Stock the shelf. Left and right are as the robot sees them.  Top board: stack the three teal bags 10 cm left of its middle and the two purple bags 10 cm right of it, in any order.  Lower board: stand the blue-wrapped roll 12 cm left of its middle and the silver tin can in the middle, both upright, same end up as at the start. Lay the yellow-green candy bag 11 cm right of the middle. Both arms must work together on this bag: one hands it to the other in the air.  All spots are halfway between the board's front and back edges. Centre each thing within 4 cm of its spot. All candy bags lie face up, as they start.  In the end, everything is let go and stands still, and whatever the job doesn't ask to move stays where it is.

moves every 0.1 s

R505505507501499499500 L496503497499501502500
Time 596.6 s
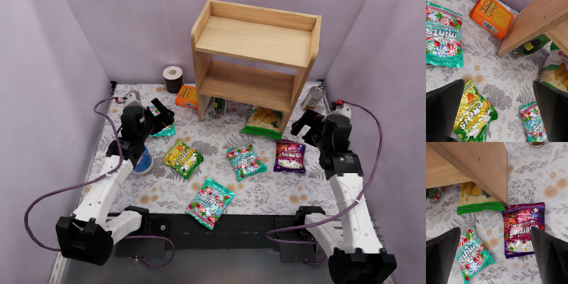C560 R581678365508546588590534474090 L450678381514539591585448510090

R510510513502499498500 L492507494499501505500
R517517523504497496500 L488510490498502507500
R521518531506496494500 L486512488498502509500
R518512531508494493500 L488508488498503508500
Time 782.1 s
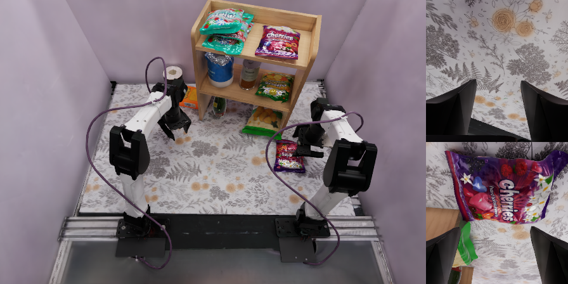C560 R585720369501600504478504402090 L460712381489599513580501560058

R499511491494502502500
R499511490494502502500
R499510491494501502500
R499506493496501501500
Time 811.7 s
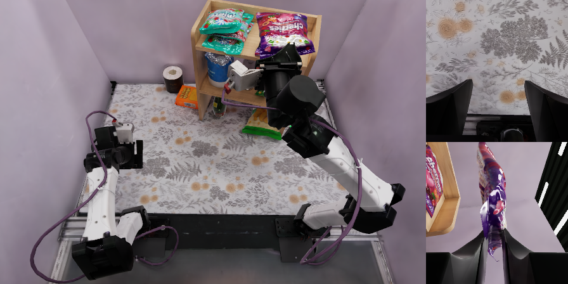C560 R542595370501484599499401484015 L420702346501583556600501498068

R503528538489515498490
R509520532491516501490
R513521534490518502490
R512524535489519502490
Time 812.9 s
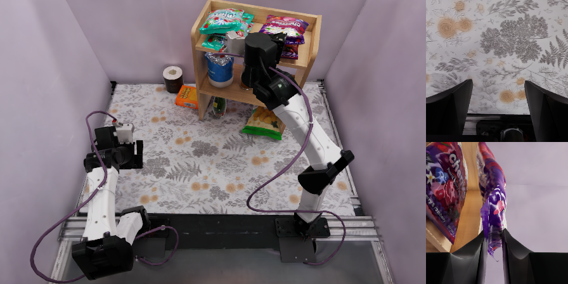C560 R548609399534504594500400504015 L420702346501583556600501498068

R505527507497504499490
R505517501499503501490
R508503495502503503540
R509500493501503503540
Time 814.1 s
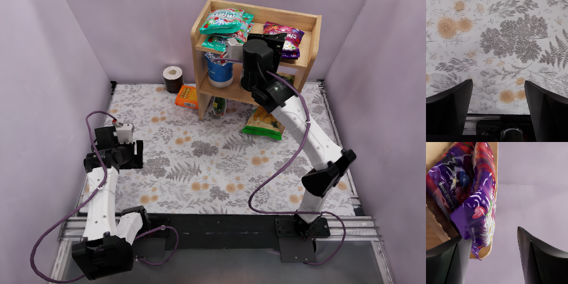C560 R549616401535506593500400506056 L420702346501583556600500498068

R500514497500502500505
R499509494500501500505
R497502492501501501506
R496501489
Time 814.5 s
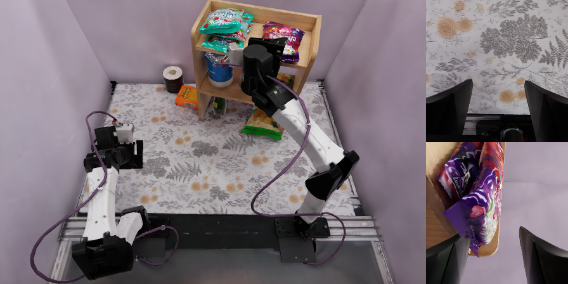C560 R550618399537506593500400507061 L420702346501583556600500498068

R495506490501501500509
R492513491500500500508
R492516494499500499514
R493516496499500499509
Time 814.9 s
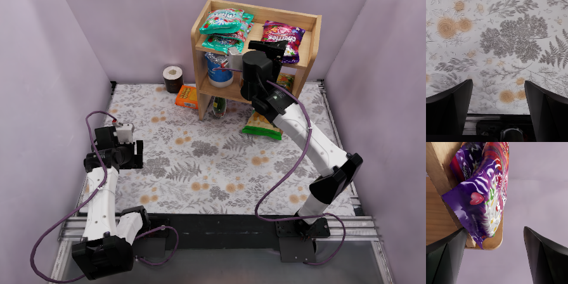C560 R550621397537506593501400506075 L420702346501583556600500498068

R492513495500500500508
R491511493
R488506485
R487504481
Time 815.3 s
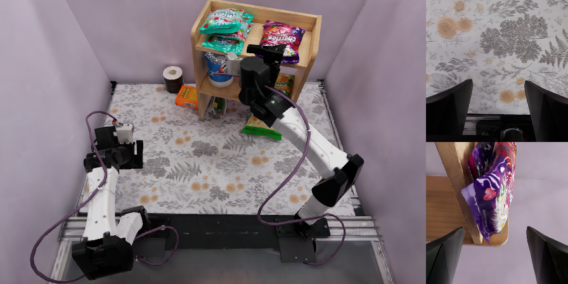C560 R548623394537506593501400506080 L420702346501583556600500498068

R489503482
R491503484
R492505487
R491507488498501498500
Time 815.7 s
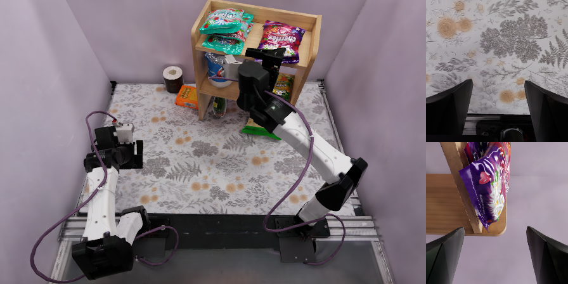C560 R547622389537505593503400504080 L420702346501583556600500498068

R491508490497500497500
R492508490497500497500
R492509490497500496500
R492509490497500496500
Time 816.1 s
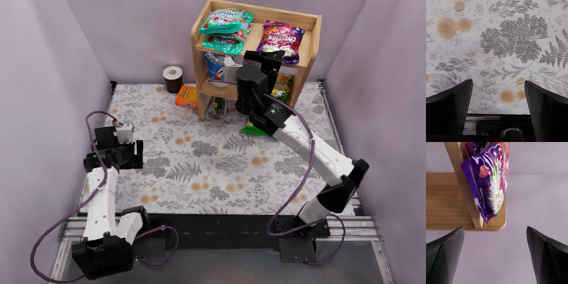C560 R545622386536504593504400503080 L420702346501583556600500498068

R492509492496500496500
R493508496497501496500
R494508498497501496500
R494508499497500496500
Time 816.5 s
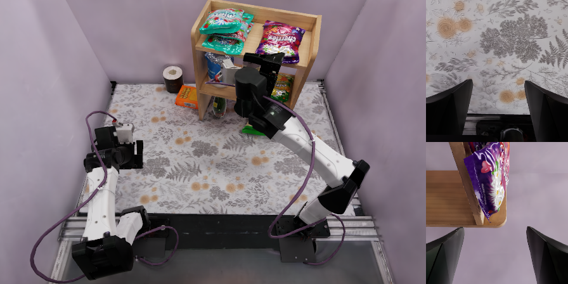C560 R545622384537504593504400503080 L420702346501583556600500498068

R494508500497500496500
R493508500497499496500
R494508500497499496500
R495507501497500496500
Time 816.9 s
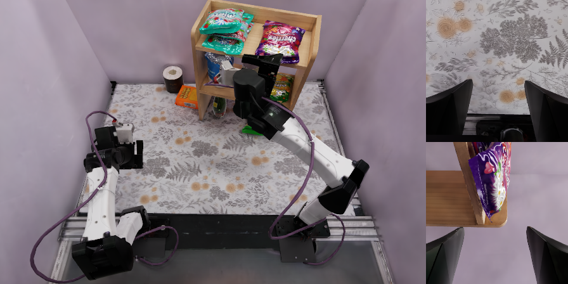C560 R544623384537504593503400504080 L420702346501583556600500498068

R498505501497500497500
R499503502498500498500
R498502502
R498501502
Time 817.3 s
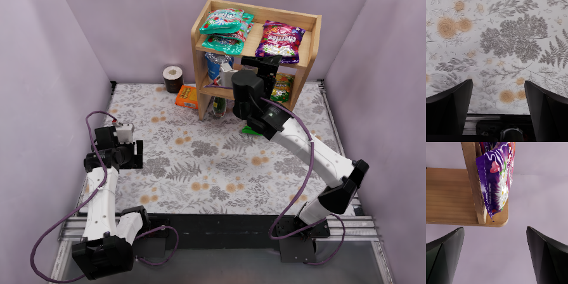C560 R544624384537506593500400506080 L420702346501583556600500498068

R498500502
R498500502
R498500502
hold
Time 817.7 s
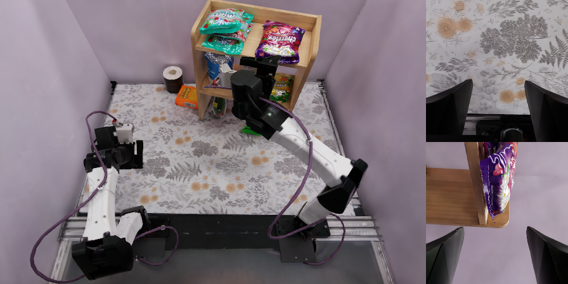C560 R544625384537506593499400507080 L420702346501583556600500498068

R500497500
R500497500
R500498500
hold
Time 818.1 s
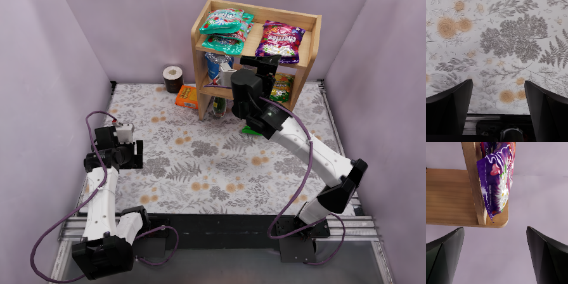C560 R544624384537506593500400506080 L420702346501583556600500498068

hold
hold
R500501500500500500476
R500502500500500500476
R501503502501499500467
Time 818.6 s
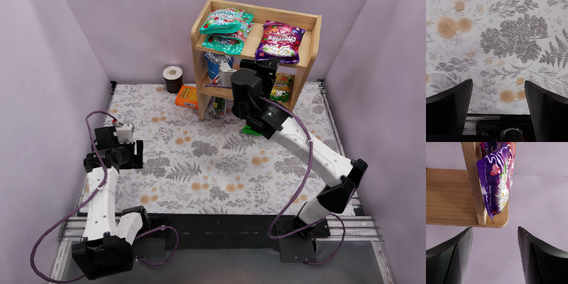C560 R544624384537506593500400506054 L420702346501583556600500498068

R501504504502497499483
R501505506503496499473
R503502506503495499484
R506495504505495500474
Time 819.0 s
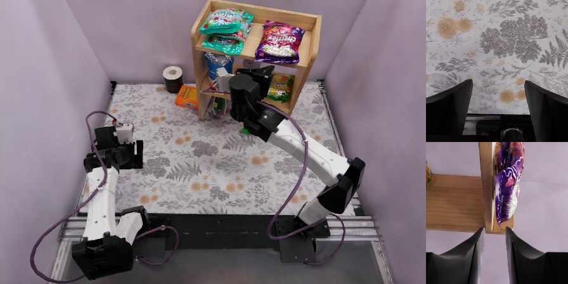C560 R541628387534505594498400506023 L420702346501583556600500498068

R509491503506495501484
R510491507506496501489
R510491513504497501500
R510493517503498500500
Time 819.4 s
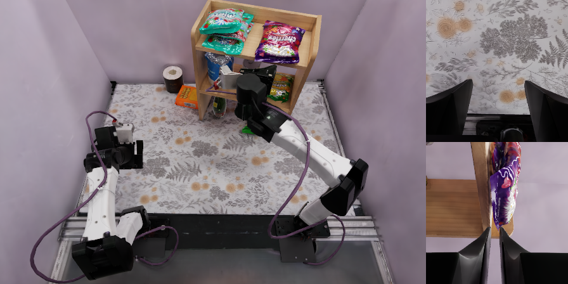C560 R544627389532502595499400503010 L420702346501583556600500498068

R509496519
R506497520
R503498521
R503496519
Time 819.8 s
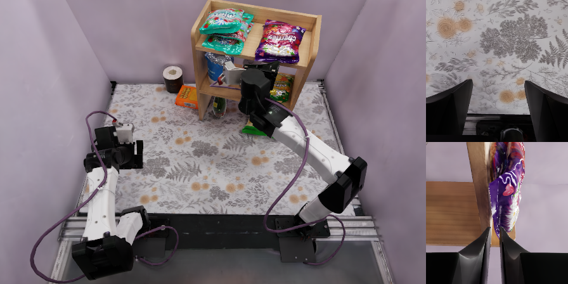C560 R547628394532502595499400503010 L420702346501583556600500498068

R503494516
R504492514
R505491514
R504491513
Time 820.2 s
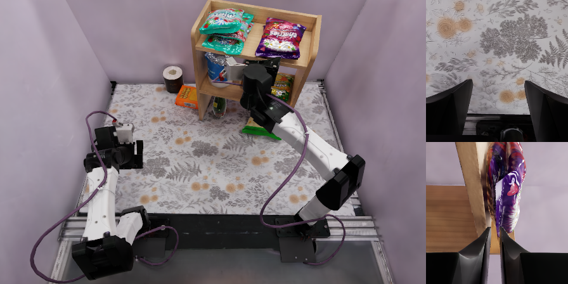C560 R548627397532502595500400502010 L420702346501583556600500498068

R504492513
R503494511
R503495511
R504495511
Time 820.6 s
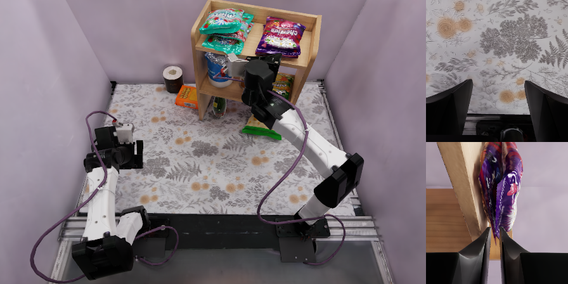C560 R549626400532501595500400501010 L420702346501583556600500498068

R504495510
R503496508
R502496506
R502497506
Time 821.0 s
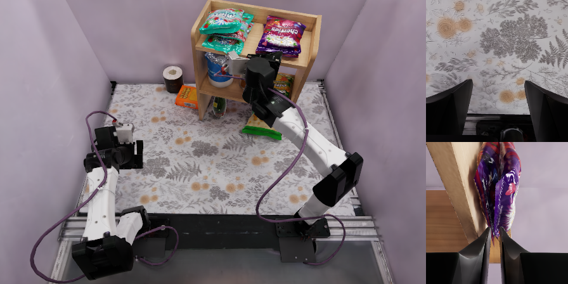C560 R549625401531501595501400501010 L420702346501583556600500498068

R502498505
R501498504
R501498503
R500499502
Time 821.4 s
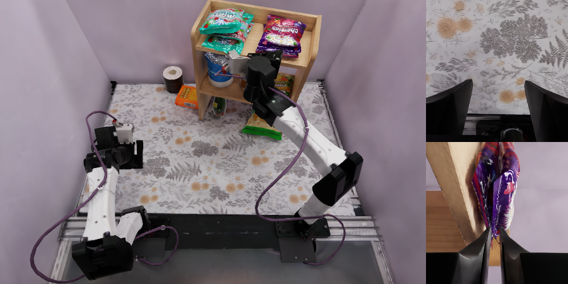C560 R550625402531501595499400501010 L420702346501583556600500498068

hold
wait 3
R500499498
R499498496
R498497491
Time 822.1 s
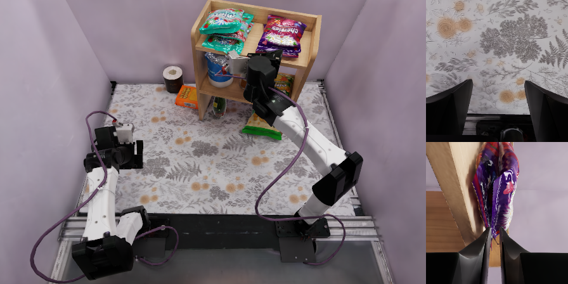C560 R550625402530501595498400502010 L420702346501583556600500498068

R497496486
R495495477501500501505
R493495469501500501505
R492495456501500501521
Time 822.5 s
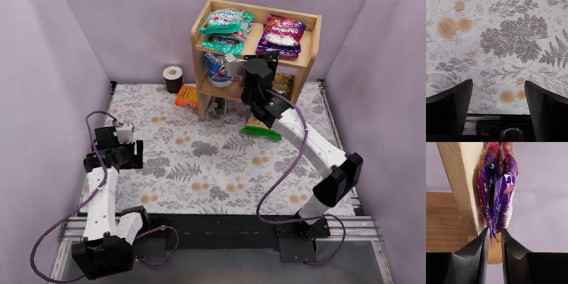C560 R546625399528501596498400502017 L420702346501583556600500498068

R494495448501500501518
R499495452501501501513
R499496452501501501519
R500499454500501500519
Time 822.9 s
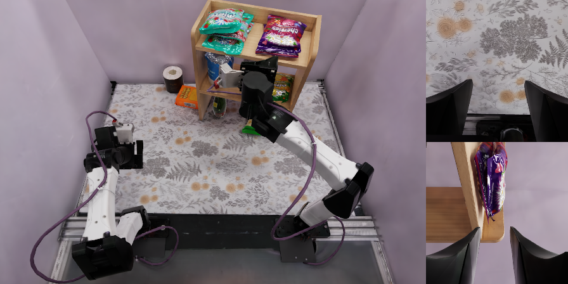C560 R542622386524500597499400500043 L420702346501583556600500498068

R498503456499501500513
R499503459499501500517
R502503465500502500516
R504504470499503500512
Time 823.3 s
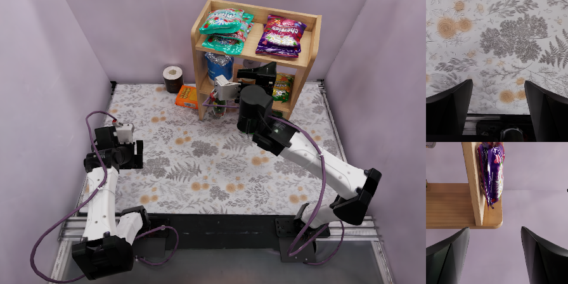C560 R539622376521500598498400500066 L420702346501583556600500498068

R504505474
R505503478
R506503482500503501500
R507503484
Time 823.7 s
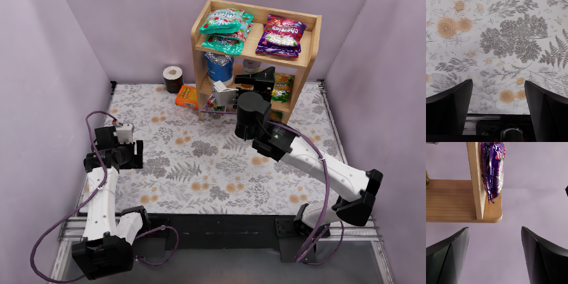C560 R537622372521500598497400501066 L420702346501583556600500498068

R507503484
R506503483500502501500
R505504483
R505504483
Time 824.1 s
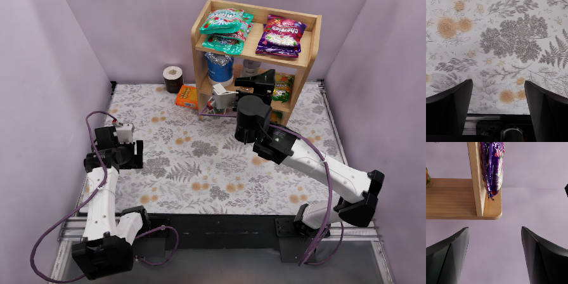C560 R537622370521500598497400501066 L420702346501583556600500498068

R506504486
R507504489
R507505492
R507505492
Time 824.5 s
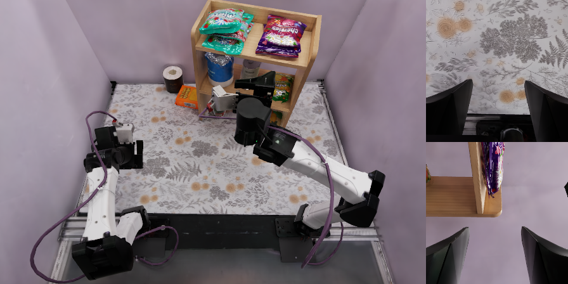C560 R537622368521500598497400501066 L420702346501583556600500498068

R506504493
R504502496
R502501498
hold
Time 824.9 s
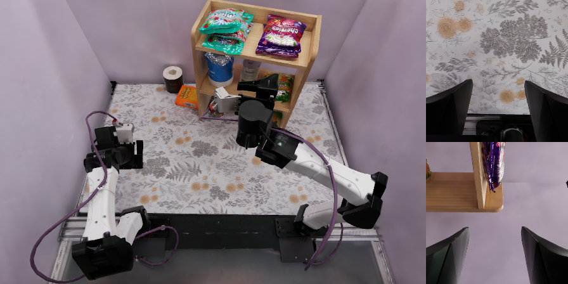C560 R539623366523500597498400501066 L420702346501583556600500498068

hold
hold
hold
hold
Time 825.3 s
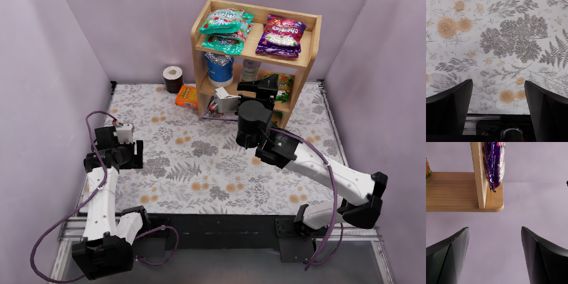C560 R539623366523500597498400501066 L420702346501583556600500498068

hold
hold
hold
hold
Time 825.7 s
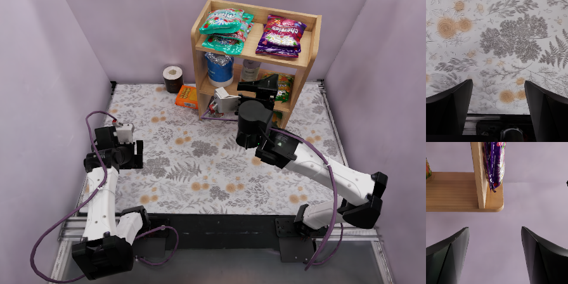C560 R539623366523500597498400501066 L420702346501583556600500498068

hold
hold
hold
hold
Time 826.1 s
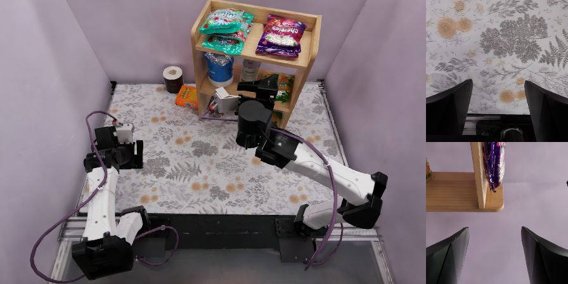C560 R539623366523500597498400501066 L420702346501583556600500498068

done
